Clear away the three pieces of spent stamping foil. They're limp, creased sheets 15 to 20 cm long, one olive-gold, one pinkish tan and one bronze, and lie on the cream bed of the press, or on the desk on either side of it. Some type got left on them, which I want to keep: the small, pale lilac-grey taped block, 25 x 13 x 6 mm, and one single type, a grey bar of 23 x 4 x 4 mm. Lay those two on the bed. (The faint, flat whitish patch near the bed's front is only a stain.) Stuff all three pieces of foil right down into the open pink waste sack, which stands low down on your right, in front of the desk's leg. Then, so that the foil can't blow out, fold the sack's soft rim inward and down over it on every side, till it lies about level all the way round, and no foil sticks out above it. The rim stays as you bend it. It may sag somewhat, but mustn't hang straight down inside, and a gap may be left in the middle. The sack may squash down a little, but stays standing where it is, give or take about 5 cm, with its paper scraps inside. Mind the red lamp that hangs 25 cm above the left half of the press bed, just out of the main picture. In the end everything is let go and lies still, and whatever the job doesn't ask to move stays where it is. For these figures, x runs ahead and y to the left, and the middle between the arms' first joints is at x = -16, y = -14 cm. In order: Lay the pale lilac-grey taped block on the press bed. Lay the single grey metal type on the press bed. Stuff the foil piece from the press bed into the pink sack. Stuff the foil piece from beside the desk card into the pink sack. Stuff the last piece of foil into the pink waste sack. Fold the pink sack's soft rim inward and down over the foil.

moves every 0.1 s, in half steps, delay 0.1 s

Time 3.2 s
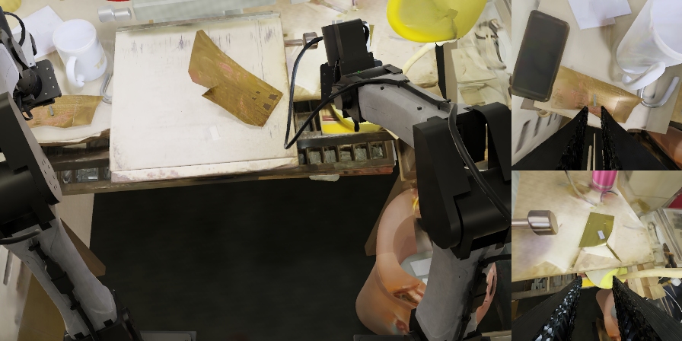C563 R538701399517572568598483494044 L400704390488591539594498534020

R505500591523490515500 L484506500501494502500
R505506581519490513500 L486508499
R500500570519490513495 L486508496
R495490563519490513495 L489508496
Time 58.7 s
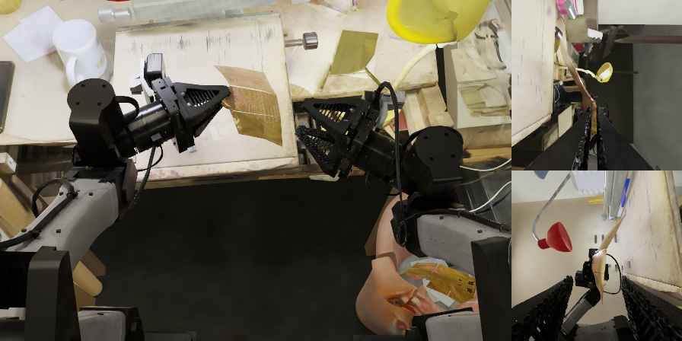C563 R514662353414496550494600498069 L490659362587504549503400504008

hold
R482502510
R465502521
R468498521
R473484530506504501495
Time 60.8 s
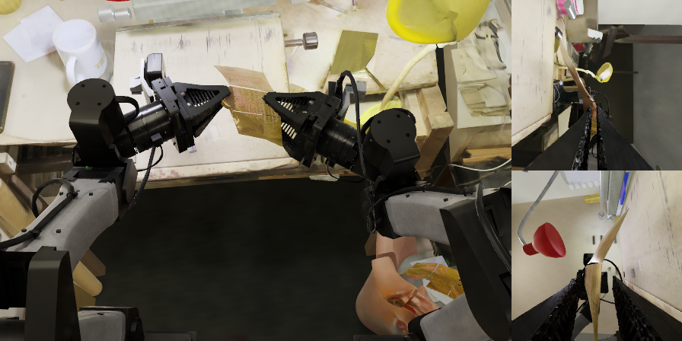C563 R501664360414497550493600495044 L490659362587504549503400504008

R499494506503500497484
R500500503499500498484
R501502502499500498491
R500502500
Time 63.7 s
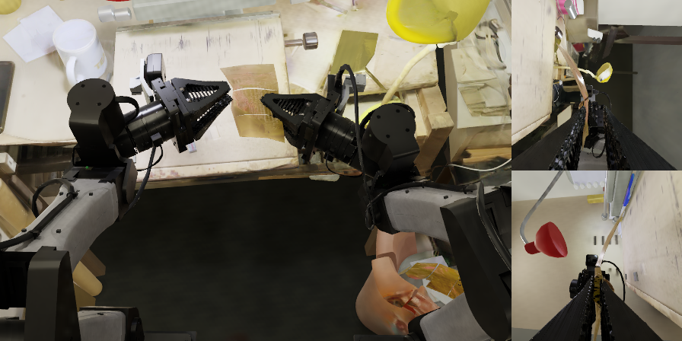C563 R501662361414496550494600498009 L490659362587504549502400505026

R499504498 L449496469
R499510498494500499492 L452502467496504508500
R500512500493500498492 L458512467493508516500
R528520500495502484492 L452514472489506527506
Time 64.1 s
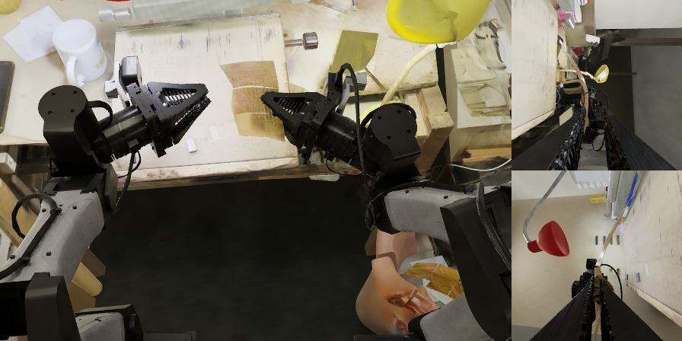C563 R501661361414494550493600500009 L481657359586505552504400502026

R558528502497504471492 L451506478491504536506
R558524499497502471492 L468506477490506532500
R565524485499500467492 L473520470486506530500
R564534474495496463492 L472530469483504530500
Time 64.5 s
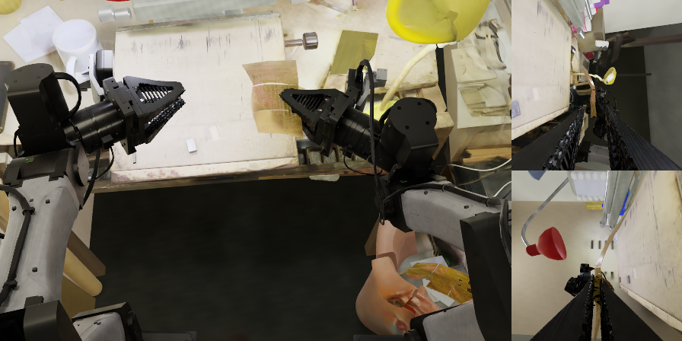C563 R508662363416500554501600501009 L474655359583517553519402502032

R568534473495496463492 L467522475486502530500
R571532463497496464492 L464520481487500531507
R569532454497494464492 L463526483484500531507
R572524449498492466492 L462526482484498531500
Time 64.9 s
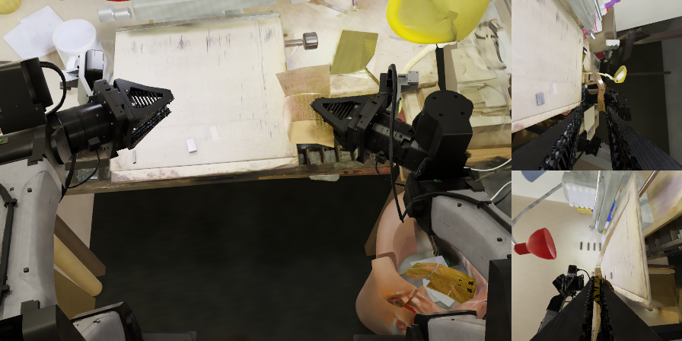C563 R521666360419515557519598501009 L469657356579533553535407505036

R550514457498490473492 L470522486485500523500
R546514455500492474492 L469520484486500524504
R552516450500494472492 L466518487486498527504
R565514447502496470492 L460514486486498530500
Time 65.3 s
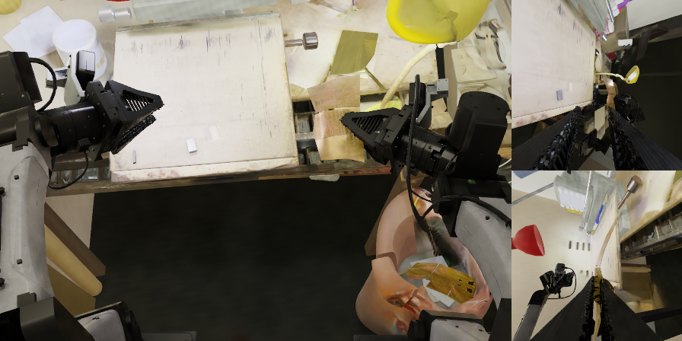C563 R531669356423527558534594501009 L464659354572546552548413509040

R566516448504496463492 L455514485487496534505
R562526447501494460492 L449516485483496537505
R545526451499492467492 L457518486484496531500
R545532453497490464492 L455516485483496532500
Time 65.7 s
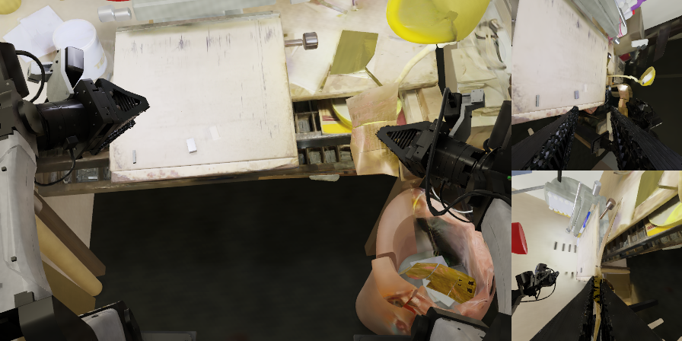C563 R544673352432539562551586502009 L458660354561559553563423512045

R548540458496490460492 L449518482482496535500
R542534466493492467492 L456514484486496530500
R543544465489488465492 L453514484485496533507
R546550462486486460492 L449516482483496537507
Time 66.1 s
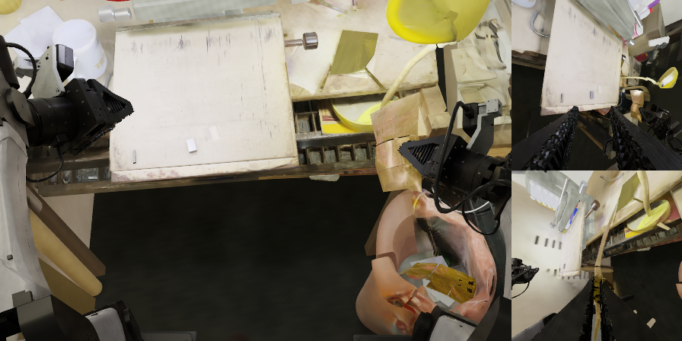C563 R552679348439550561565576503009 L452661352549570552575436516047

R539540468488488466492 L457510486486496530500
R539544463485482466492 L452512485485496533500
R542550460482478466492 L448514483483496537500
R536540465483480473492 L456512487486496530500
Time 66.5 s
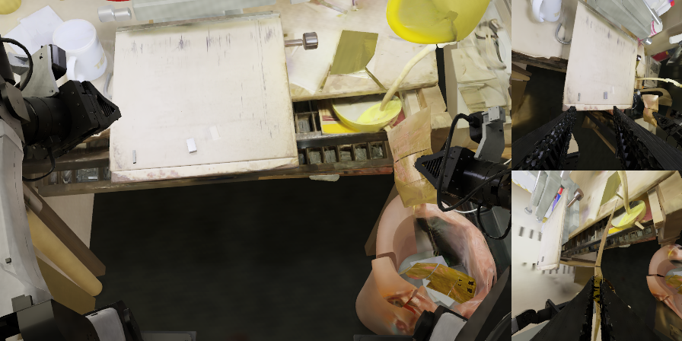C563 R560687346447563557578562504009 L445663351534579551585450520052

R534544459480478470492 L453510487485496533507
R536548455478474469492 L449512485483496537507
R531538462480478475492 L459508487486496530500
R534546459477474478492 L473506489488498520500
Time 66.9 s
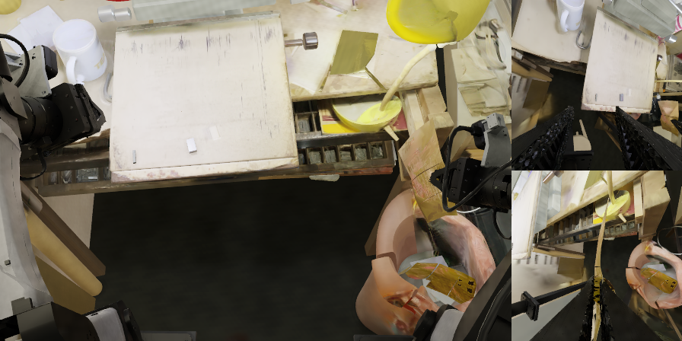C563 R567696343454575548587548508009 L438664350519585549591466524058

R536550455474470477492 L485506491489500509500
R530540458475474482492 L494504492491502505500
R530546455472472482492 L498504494491502502500
R530550455471470480492 L499502496493502501500
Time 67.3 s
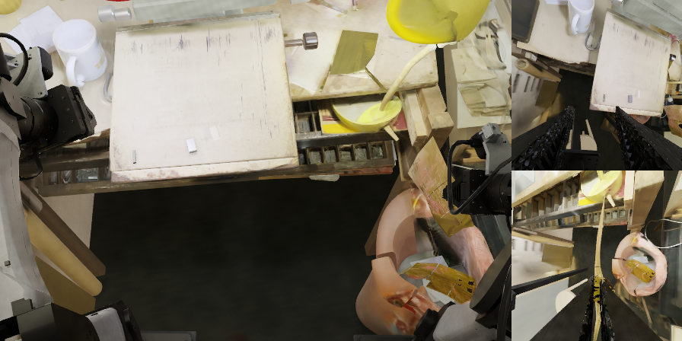C563 R574705340460584536592537515009 L435664349512587548593473526058

R526544459473476483492 L502502496494502499500
R527550457472476484492 L502502496
R534554462474474480492 L503502497
R536556468475476482492
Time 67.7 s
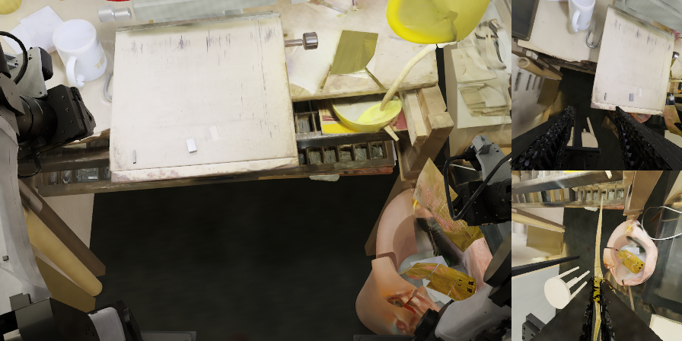C563 R578714336466591522593530522009 L435665349512588545593474526058

R540562473475476479492
R542564479478478476492
R540566483477478475492
R540570486477480475492
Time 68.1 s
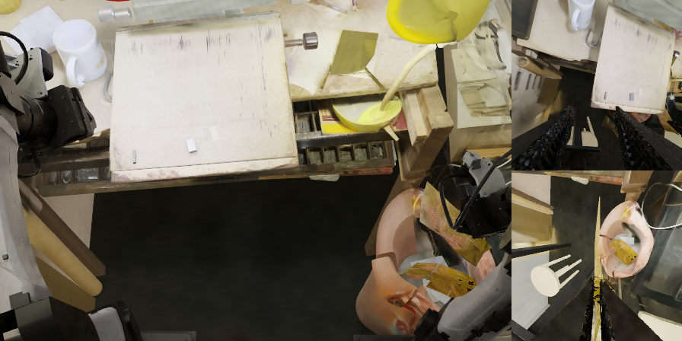C563 R584726333474596509593522528009 L435665349513588545593474526058

R535574487477480472492
R534578488477482472492
R524552488482486478492
R521556485482490478492
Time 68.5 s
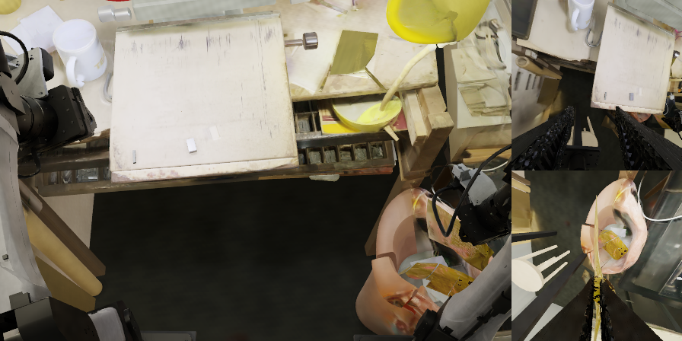C563 R590739332487599500593512534009 L435665349513588545593474525058

R519564485481492474492
R518582480479492471492
R515590477479496465492
R519588479484500461492
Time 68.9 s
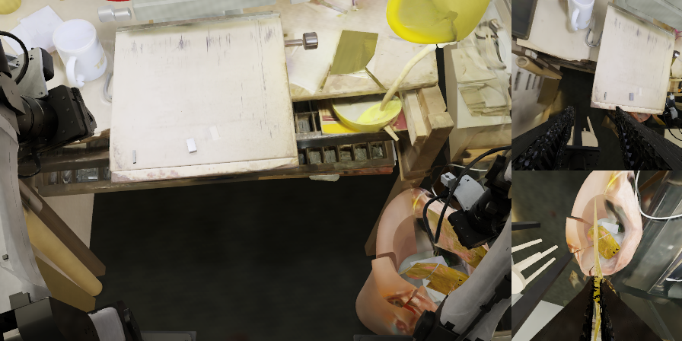C563 R593750333500600496592502539009 L435665349513588545593474525058

R520574484487502462492
R520574486496504470492
R521578488502506477492
R516572485505506483492
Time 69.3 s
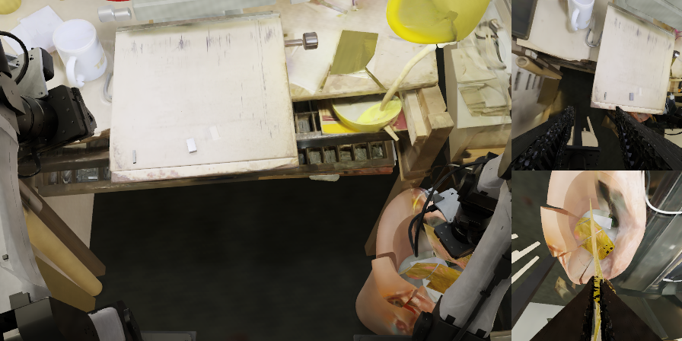C563 R595764333516599494590488541009 L435665349513588545593474525058

R513576487506504488492
R514576491510504490492
R512572493509504492492
R511574494511502494492
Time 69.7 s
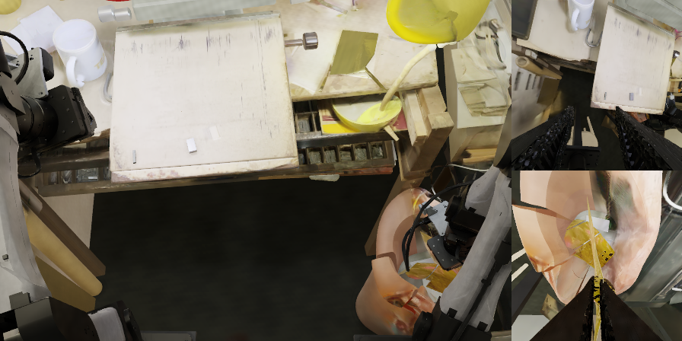C563 R596777333521598499590481540009 L435665349513588545593474525058

R513574497513502494492
R513562500512500496492
R512558506516498497492
R512550511519496498492
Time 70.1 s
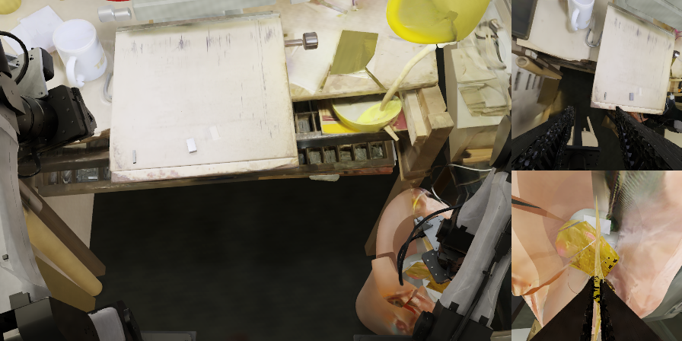C563 R597788331524597505590476537009 L435665349513588545593474525058

R509548511520496499492
R501534504514496501492
R501528507511496501492
R501526507510496502492
